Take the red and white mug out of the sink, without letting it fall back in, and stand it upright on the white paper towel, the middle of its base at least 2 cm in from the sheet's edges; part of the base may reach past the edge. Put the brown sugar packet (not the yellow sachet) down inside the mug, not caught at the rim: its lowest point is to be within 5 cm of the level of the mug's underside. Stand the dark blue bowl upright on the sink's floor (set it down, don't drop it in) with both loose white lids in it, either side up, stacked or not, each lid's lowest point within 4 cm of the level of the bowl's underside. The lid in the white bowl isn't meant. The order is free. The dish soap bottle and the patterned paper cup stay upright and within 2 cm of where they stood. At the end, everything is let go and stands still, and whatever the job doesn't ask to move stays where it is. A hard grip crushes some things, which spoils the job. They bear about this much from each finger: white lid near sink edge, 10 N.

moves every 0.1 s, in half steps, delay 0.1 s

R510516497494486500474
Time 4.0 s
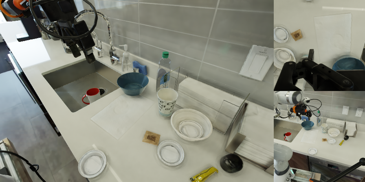C538 R463549342516599501429511570088e361474263

R522532493488474498474
R532548488482460498477
R542558487478452497487
R546562488478448497500
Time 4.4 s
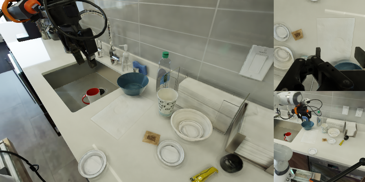C538 R465554340517599496420516558061e364474265

R548562491478446497500
R547562493478446497500
R545560492478446497500
R545560492478446497500
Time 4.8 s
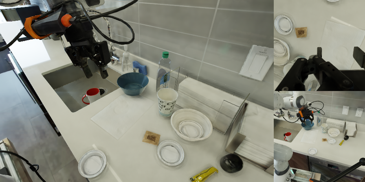C538 R471563338520597489409522534062e369472269

R546560490478444497500
R546560490478444497500
R546560490478444497500
R545560492478444497500
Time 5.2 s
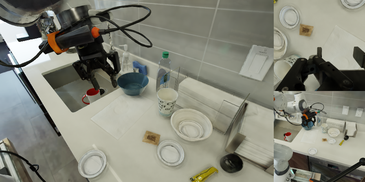C538 R477572336525595483404526506062e375471273

R543560492478444497500
R543560492478446497500
R543558492478446497500
R545558492478446497500
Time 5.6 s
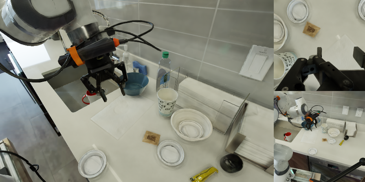C538 R483581334531593479406526478062e380471278

R545558492478446497500
R546560490478446497500
R546560488478446497500
R547560486477446499500
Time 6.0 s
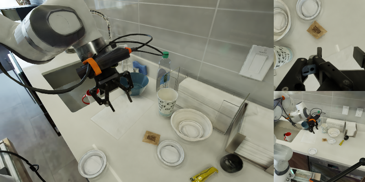C538 R489590333538589477416523452062e386471283

R547560486477446499500
R547560486477446499500
R546560488477446499500
R546562488477446499500
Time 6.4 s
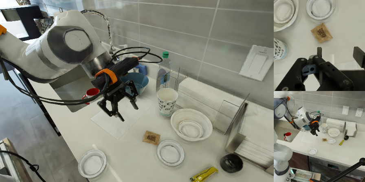C538 R494599331545586477432517429062e393472288

R548560489479448499500
R538542494485462499500
R539536497488466498500
R540530501490470499500
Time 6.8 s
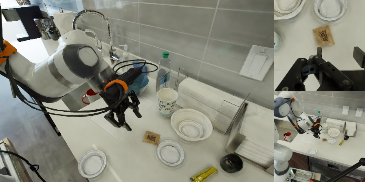C538 R498607329550584478448509415062e399474292

R538528500490472499500
R536526500492476499500
R532520500494480498500
R527516501494480498500
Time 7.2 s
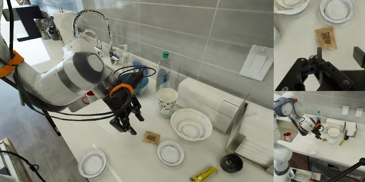C538 R501611328553582480459504409062e404475294

R525514502494480498500
R523514501494480498500
R523516501494480498500
R523516501496482499500
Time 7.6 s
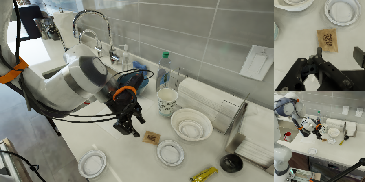C538 R503613328555581481468500405062e406476296

R520512503498488499500
R518506504501492498500
R515502505
R513498506
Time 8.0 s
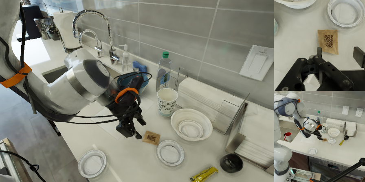C538 R504615327556581482473497404062e408477297

R511498506
R511498506
R509498503
R506500502
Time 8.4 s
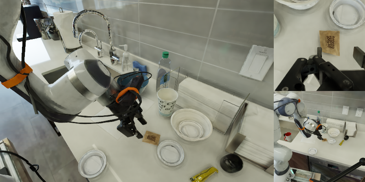C538 R505614328557581483474499404062e408477297

hold
hold
hold
hold
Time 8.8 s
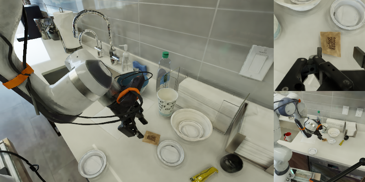C538 R505615328557581484473500404062e409478297

hold
R513516500
R523530501502498501500
R523532501
R526538498
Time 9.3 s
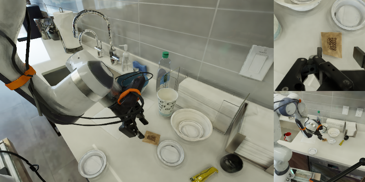C538 R507617328557581485474500403062e411479298

R526538498
R523530500
R521526501
R519522500
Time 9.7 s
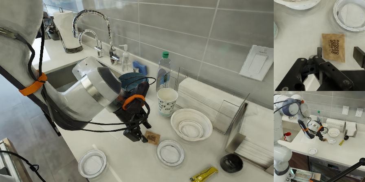C538 R510622327557581485474500403062e415482301

R517520500
R515518499
R511514499
R508510501
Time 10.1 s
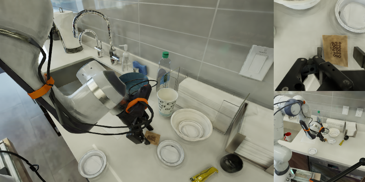C538 R512624327557581485474500403062e418484302

R506508502
R504506501
R504506501
R502506501
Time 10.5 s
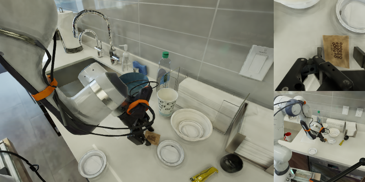C538 R512626327557581485474500403062e419484303

R501506503
R501506503
R501506503
R501506503
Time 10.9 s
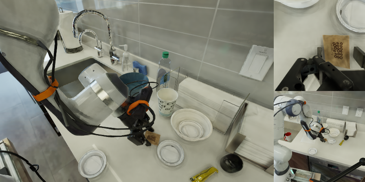C538 R512626327557581485474500403062e420485303

R501506503
R501506503
R499506502
R500506500
R500506500
R500506500
R500506500
R498506499
R498506499
R498506499
R498506499
R498500499
R498496499
R498496499
R498496499
R498496499499500502471
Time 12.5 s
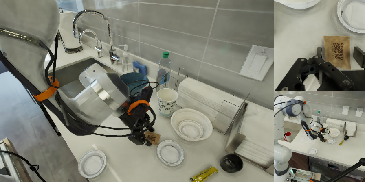C538 R513626327557581485474501403062e420485304

R498496499499500502471
R496498499499500502475
R492494499497500501484
R492496499497500503488
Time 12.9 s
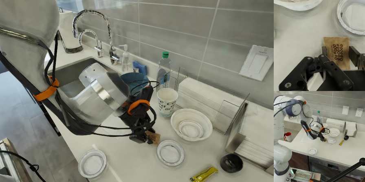C538 R513625327557581485474501403046e420485303

R492496499497500503488
R492496499497498501488
R492496499
R492496499
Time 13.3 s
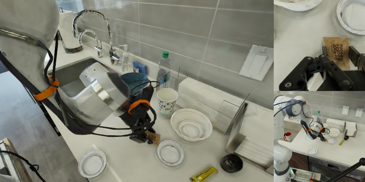C538 R513625327557581485473501404046e420485303

R492496499
R492496499
R489472502
R485450506
R468436525506512502490
R453426543514524503490
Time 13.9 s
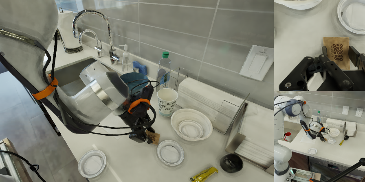C538 R512624329555582485473501404046e418483303

R455434539513524500490
R446442541511528499490
R440452541513532500490
R443458537512532502490
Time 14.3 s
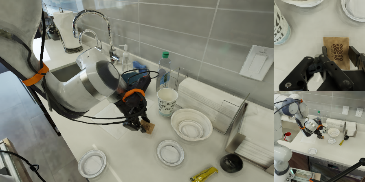C538 R506618338551585486461509408046e412480301

R439458542512534502490
R436458546514538503490
R441460541513536500490
R438458544515538501490
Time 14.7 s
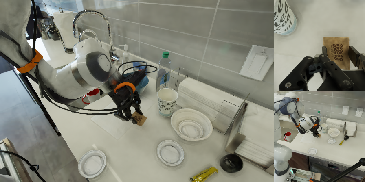C538 R498615347546588486448514416046e408478301

R435458548516542501490
R441462541515538501490
R438462544515540501490
R435464548516542501490
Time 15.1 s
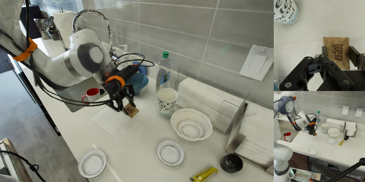C538 R490612356542590487435520427046e404477301

R441466541515538501490
R438466544516540501490
R437466548516542501490
R443470542514540503490
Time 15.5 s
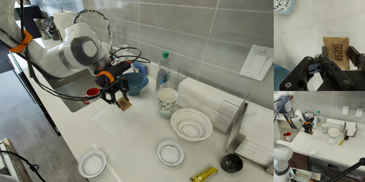C538 R481611364538592489423525441046e401476302

R441472548514540503490
R439472553516542503490
R450474548514538503490
R446476553514540503490
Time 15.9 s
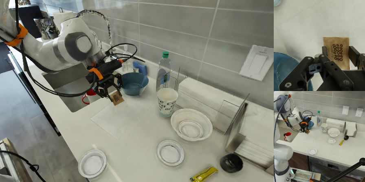C538 R472610373533594492414527457046e398476303

R443478556516542503490
R449480550514538503490
R445484555514540503490
R444488559516542503490
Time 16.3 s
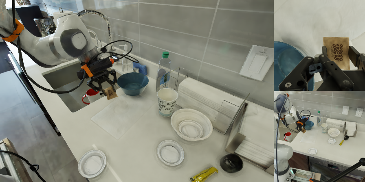C538 R464609381530595496407528474046e397476304

R450490553514538503490
R448496558514540503490
R446502564515542505490
R452504560515538505490
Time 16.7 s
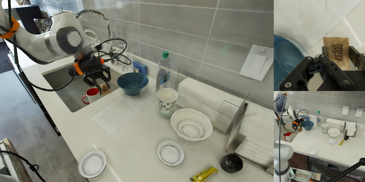C538 R456608389527596500404527493046e396476306

R449508567515538505490
R448512573518540504490
R451512568518536504490
R448516573520538505490
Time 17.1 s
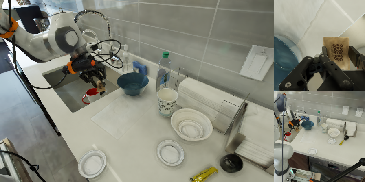C538 R448610398525597503404525511046e396477309

R447516575521540505490
R453514569519536506490
R449516574519538506490
R446516577520540505490
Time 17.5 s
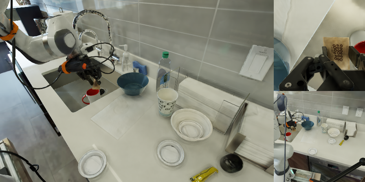C538 R440613407523597509406520529046e396479314

R451514570518536504490
R448518573518536504490
R451522574520538503490
R460522569518536502490
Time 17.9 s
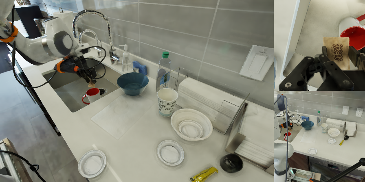C538 R431616416521597514412513546046e395481319

R468530561518536502490
R478534552516534501490
R488534542515532501490
R492528535513526500490
